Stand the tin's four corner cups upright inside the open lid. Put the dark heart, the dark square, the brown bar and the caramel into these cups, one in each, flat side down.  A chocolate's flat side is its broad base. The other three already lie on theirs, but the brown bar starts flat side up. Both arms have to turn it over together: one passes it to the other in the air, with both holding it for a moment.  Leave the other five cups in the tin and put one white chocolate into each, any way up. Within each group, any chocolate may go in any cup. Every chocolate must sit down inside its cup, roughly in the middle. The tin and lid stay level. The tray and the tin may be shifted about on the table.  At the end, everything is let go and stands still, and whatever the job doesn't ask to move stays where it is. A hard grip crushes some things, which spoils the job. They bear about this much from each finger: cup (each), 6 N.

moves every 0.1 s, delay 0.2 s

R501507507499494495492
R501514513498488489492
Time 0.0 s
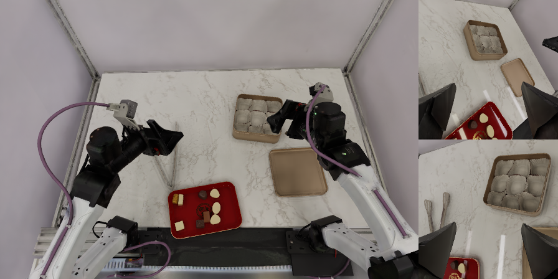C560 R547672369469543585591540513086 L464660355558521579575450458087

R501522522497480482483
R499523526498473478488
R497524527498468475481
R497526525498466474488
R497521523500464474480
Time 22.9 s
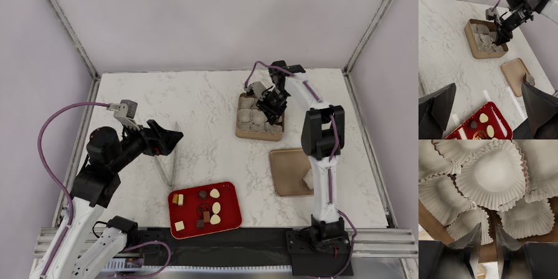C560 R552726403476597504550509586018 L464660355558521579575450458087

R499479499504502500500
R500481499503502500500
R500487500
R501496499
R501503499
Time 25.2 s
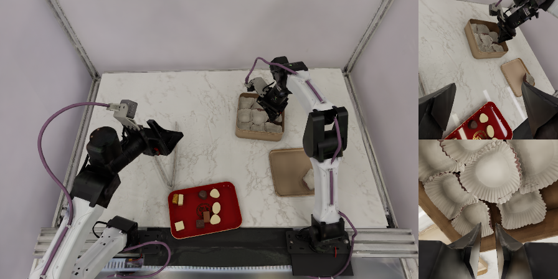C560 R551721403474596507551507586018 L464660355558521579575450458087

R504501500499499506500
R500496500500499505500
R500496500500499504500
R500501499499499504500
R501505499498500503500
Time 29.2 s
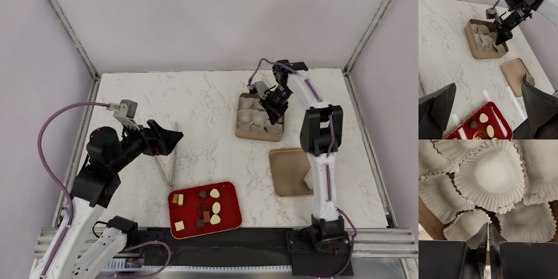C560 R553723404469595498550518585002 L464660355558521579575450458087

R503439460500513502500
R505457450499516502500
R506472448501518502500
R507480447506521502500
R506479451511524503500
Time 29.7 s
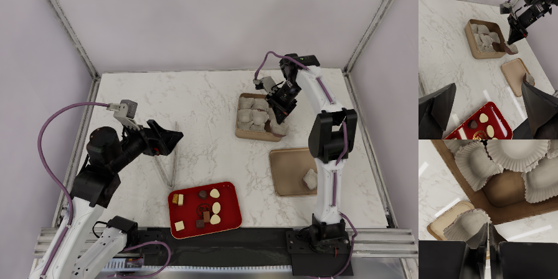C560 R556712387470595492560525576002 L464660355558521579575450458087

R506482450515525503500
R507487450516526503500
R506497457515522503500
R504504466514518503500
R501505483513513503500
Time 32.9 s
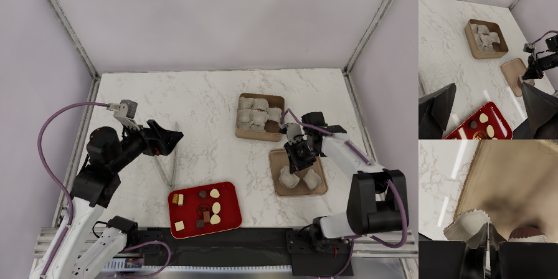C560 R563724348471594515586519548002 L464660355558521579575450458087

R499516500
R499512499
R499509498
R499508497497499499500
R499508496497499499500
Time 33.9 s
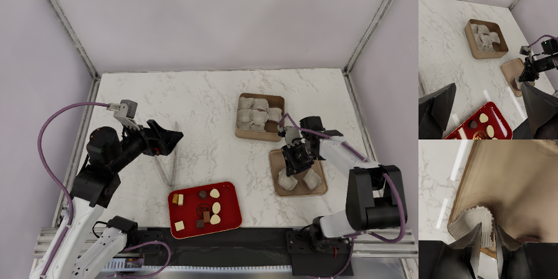C560 R562728349470594515586519548018 L464660355558521579575450458087

hold
R501494500
R501488501
R501472504
R501456507
R495444520501506499500
R489439528500511499500
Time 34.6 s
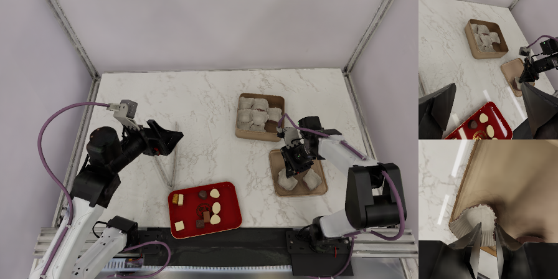C560 R562725349471595512585520548018 L464660355558521579575450458087

R480452541497522498500
R474470550493531497500
R471486556490538497500
R471489560491542496500
R472492562494542496500
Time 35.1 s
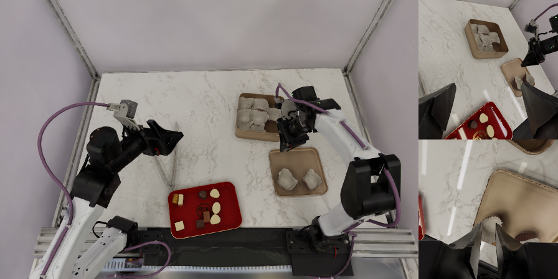C560 R552709368474595518593519530018 L464660355558521579575450458087

R473495563496541496500
R479508551496533496500
R484519542496527496500
R492520527497519496500
R496514521499514497500
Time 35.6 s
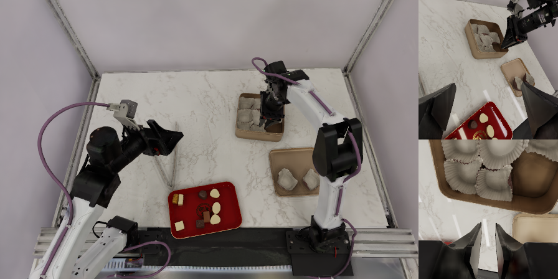C560 R538711392484597521598518491018 L464660355558521579575450458087

R500503514501509497500
R502495511502506498500
R503492508503504498500
R504493506502503498500
R504495504501502498500
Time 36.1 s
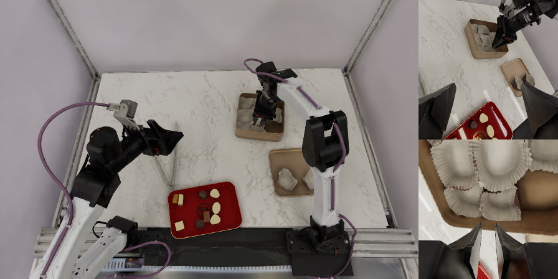C560 R536716396488597519597516480018 L464660355558521579575450458087

R504495504501502498500
R504496503
R504498501
R503500500
hold
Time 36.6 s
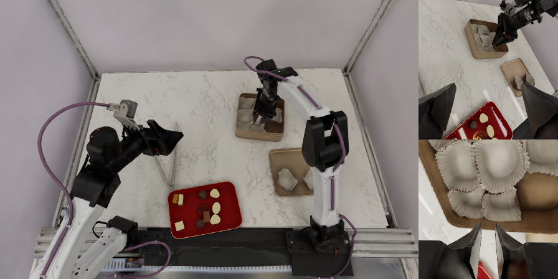C560 R537715397489597521596515478018 L464660355558521579575450458087

hold
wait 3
R501507501501498499500
R501513502501496497500
R501519502502494496500
R502524501501492495500
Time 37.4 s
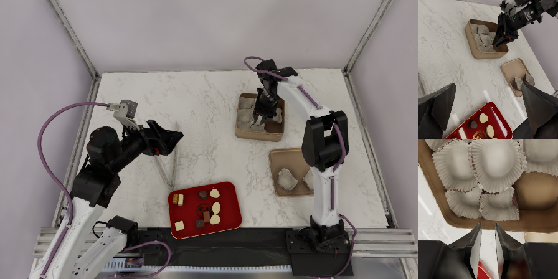C560 R537715397490597521597514478018 L464660355558521579575450458087

R501531498498493495500
R500533497496494496500
R499536495495495496500
R499537492493495496500
R499527493495496497500
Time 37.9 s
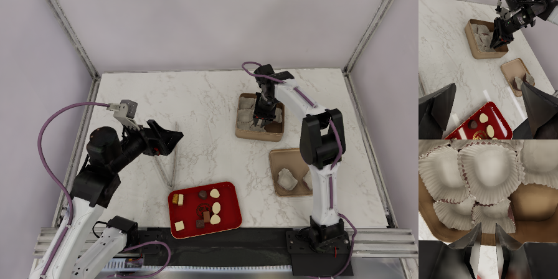C560 R538724397494598517598509481018 L464660355558521579575450458087

R498516495498496498500
R503506497500497499500
R509502497501497500500
R513501496501497500500
R517499496501497500500
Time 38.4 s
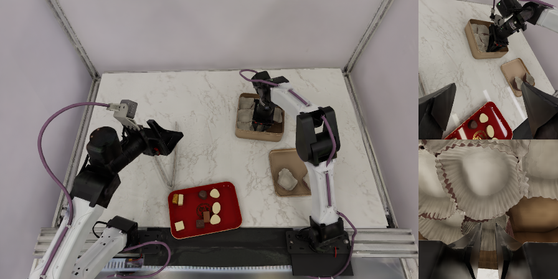C560 R539731396496599512598506482018 L464660355558521579575450458087

R518494499502497500500
R519491500503498501500
R515491499503498501500
R510491499503498501500
R503478500503497501500
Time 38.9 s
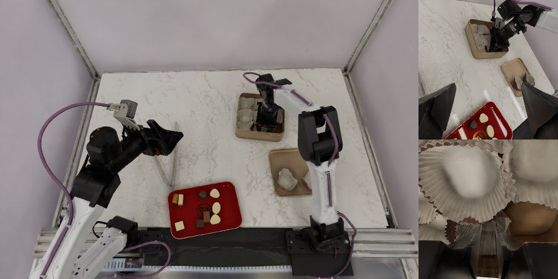C560 R544733394497599510598505482018 L464660355558521579575450458087

R498464500503497501500
R493454501504497501500
R490447503506498502500
R482458502508498502500
R476471500508498502500
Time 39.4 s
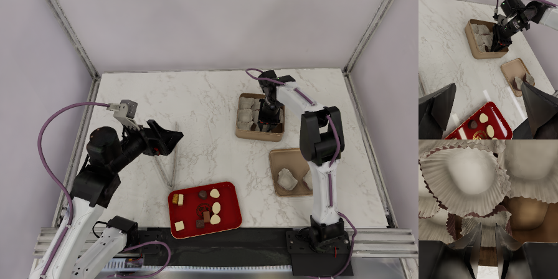C560 R544727397496599513598506482018 L464660355558521579575450458087

R473481501508498501500
R480486502507499501500
R484487505508500501500
R487487508509501502500
R487488509509501502500
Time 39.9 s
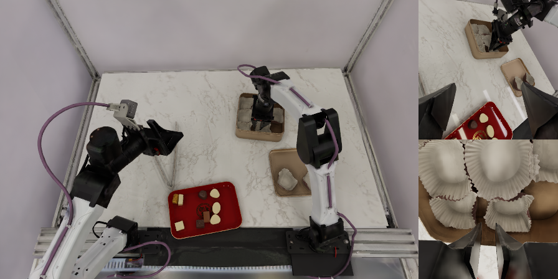C560 R536723396496599516599507485018 L464660355558521579575450458087

R486488507508501502500
R486489505507500502500
R486490505507500502500
R487490505507500501500
R489490505507500501500
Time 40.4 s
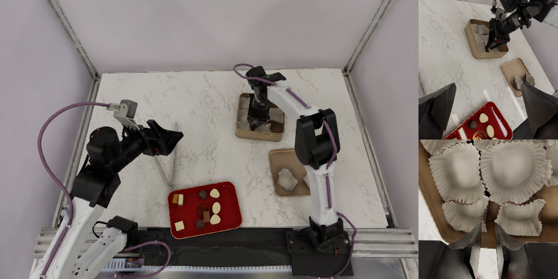C560 R532723398495598522598508485018 L464660355558521579575450458087

R492491503506500501500
R494491503505500501500
R496491502504500501500
R497491500503500501500
R497491500503500501500
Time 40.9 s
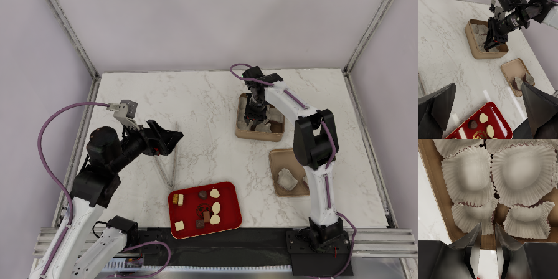C560 R531723399495597524598509484018 L464660355558521579575450458087

R497491500503499501500
R497491500503499501500
R497492500503499501500
R498492501
R499494501
R501498501
hold
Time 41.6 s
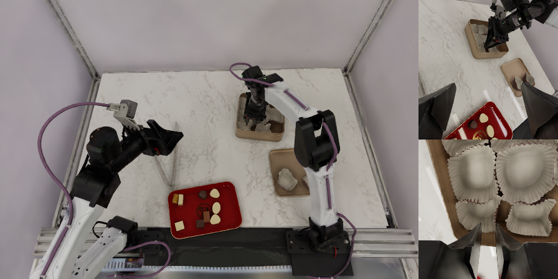C560 R530720399494596527598510485018 L464660355558521579575450458087

R501503499
R501502499
R501502500
hold
hold
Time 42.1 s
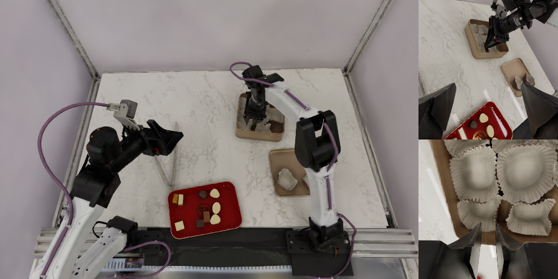C560 R530720399494596527598510485018 L464660355558521579575450458087

R501508499498500499500
R501513498497500499500
R501513499497500499500
R501518498496500498500
R502522497495500498500
R502525497494500498500
R502524497494500498500
R502526497494500497500
R502524497494500498500
R502524497494500498500
R502525496494500498500
R501522497495500498500
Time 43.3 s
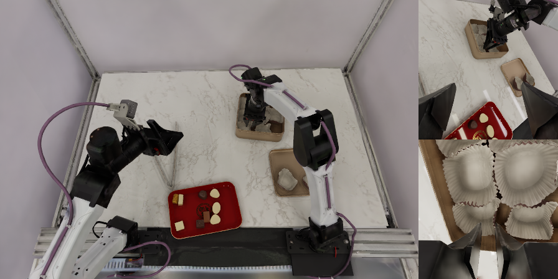C560 R530724398495597524598509485018 L464660355558521579575450458087

R501519497495500498500
R501517497496500498500
R501516498496500498487
R501515498496500499487
R501515498496500499492
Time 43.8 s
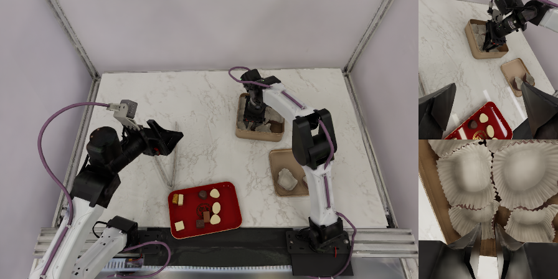C560 R530726398496597523599508485007 L464660355558521579575450458087

R501513498497500499500
R501510498
R501510498
R501510498
R501509498
R501508498
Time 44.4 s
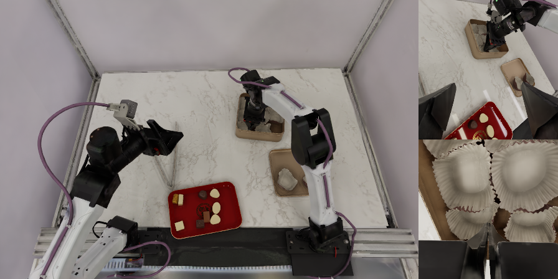C560 R530727398496598522599507485001 L464660355558521579575450458087

R501507498
R501507498
R501507498
R501507498
R501507498
R501507498
R501507498
R501507498
R501507498
R501507498
R504501500
R507494501
R509475501
R511457501
R512436499
R515419497501498500500
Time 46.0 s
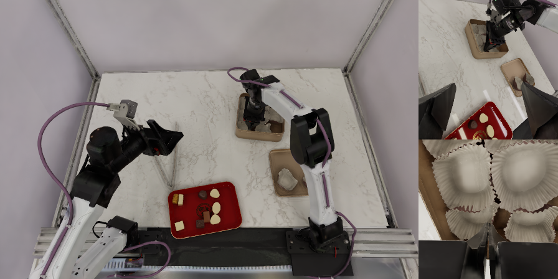C560 R530726398497598519599506485001 L464660355558521579575450458087

R532435483501488499500
R548458467500478496500
R565483452500469494500
R569482456505463496500
R565476468513458500500
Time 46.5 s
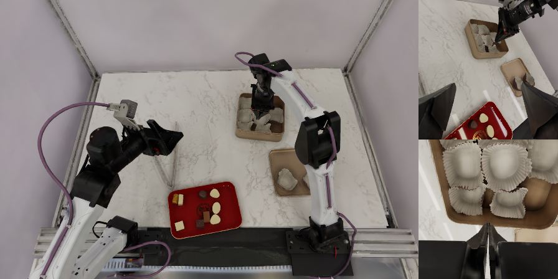C560 R543712392500599515600501498001 L464660355558521579575450458087

R562475475517455502500
R560484476517455501500
R560492475515455500500
R552501479514462500500
R543506484513468501500
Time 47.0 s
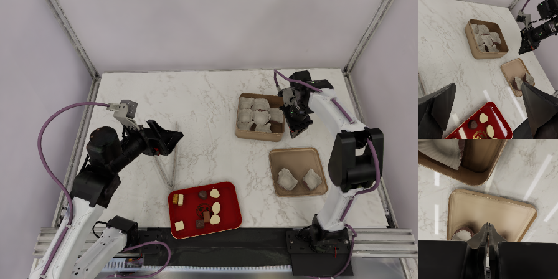C560 R571712376493598517592499540001 L464660355558521579575450458087

R529505491512476502500
R520501497511481502500
R508493503511486502500
R501487505510491503500
R497484505509494503500
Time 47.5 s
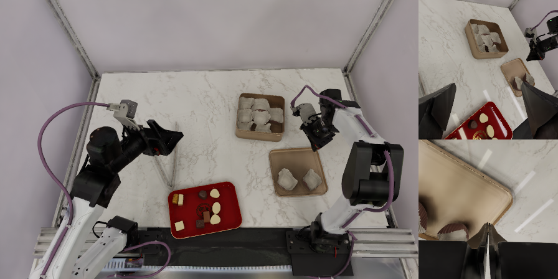C560 R586720369489598518579497562001 L464660355558521579575450458087

R496484504508496503500
R496484503507498503500
R496485502507498503500
R497486502506499503500
R498491501504499502500
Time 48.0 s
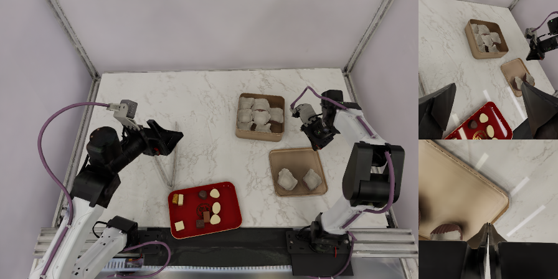C560 R585718370487597522576495565001 L464660355558521579575450458087

R499497500
R499502499
R500503499
R500502499
hold
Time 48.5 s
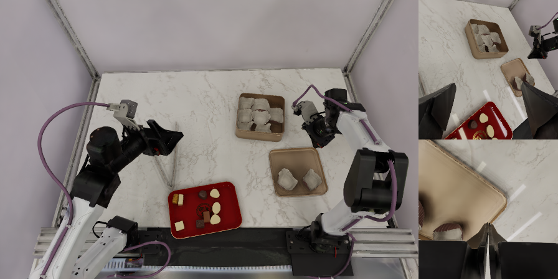C560 R585715370485595526575494566001 L464660355558521579575450458087

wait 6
R494486505505504500505
R488471510510507500505
R469469521509517503507
R451468531508525505507
R438474541505534508508
R435483543501540510505
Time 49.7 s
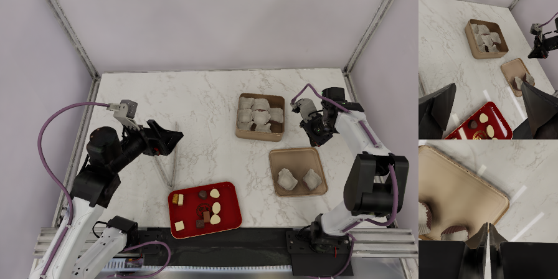C560 R578710373485594531580493559005 L464660355558521579575450458087

R435491543498545512508
R434492542497548512506
R434497540497546512507
R435503537497544511500
R447516529497536508500
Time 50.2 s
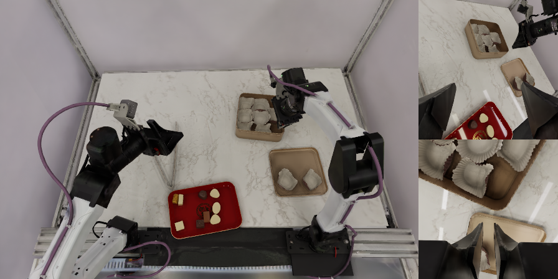C560 R549707390487593536598505521016 L464660355558521579575450458087

R457525523497529505500
R471524516499521502500
R479518516501515501500
R487505515504510500500
R492496515506507500500
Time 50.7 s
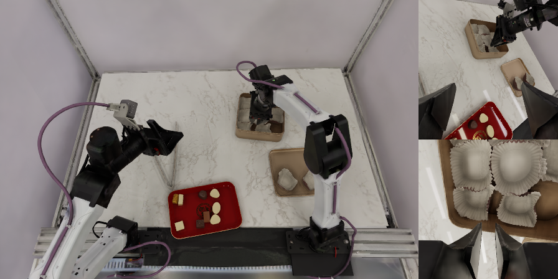C560 R532717396492595531599511491017 L464660355558521579575450458087

R495492512506505500500
R496492510505504499500
R496492509505503499500
R497492508505502499500
R497494507504501499500
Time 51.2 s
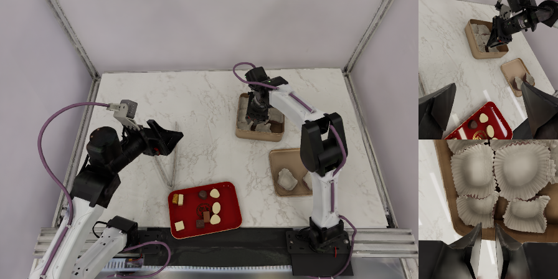C560 R531718399493594534598512486017 L464660355558521579575450458087

R498497504
R499497503
R500499502
hold
hold
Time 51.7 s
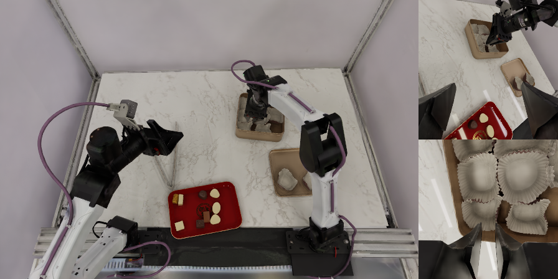C560 R530716400494593537598512486017 L464660355558521579575450458087

hold
R500509497498500499500
R501518496496500499500
R502524494494500498500
R502529492493500497500
R503525492493500498500
R503521492494500498500
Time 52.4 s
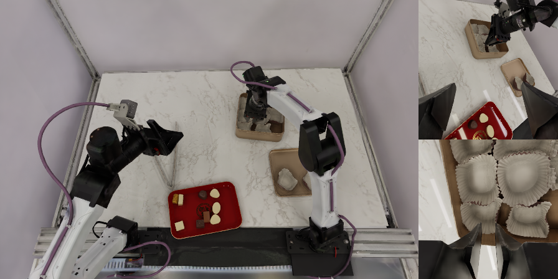C560 R530720400495594535598511485017 L464660355558521579575450458087

R503518492495500498500
R503518492495500498500
R503519492495500498500
R503520491494500498500
R503519491494500498500
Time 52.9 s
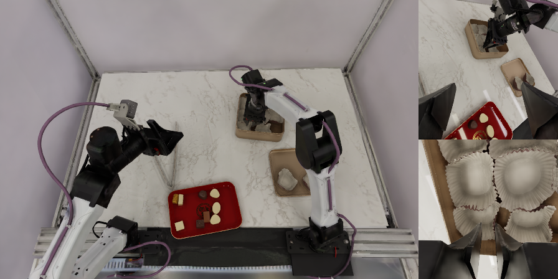C560 R530724400496595532598509485017 L464660355558521579575450458087

R503518491495500498500
R503514491495500498500
R503510492496500499500
R503509492496500499500
R503509492496500499500
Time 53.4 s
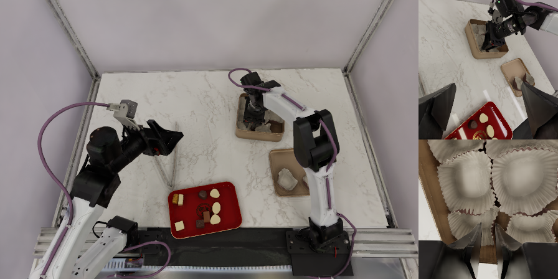C560 R530727399497596530599508485017 L464660355558521579575450458087

R503509492497500499500
R503509492496500499500
R503509492497500499500
R502506494
R501504495
hold
R499498500
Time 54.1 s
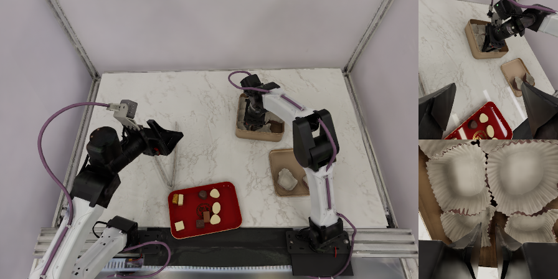C560 R531730397498596527599506485017 L464660355558521579575450458087

R499498500
R499498501
R499498501
R499498500
R499498500
R499498500
R499498501
hold
R499498500500500500488
R500498500500500500488
R500498501500500500492
hold
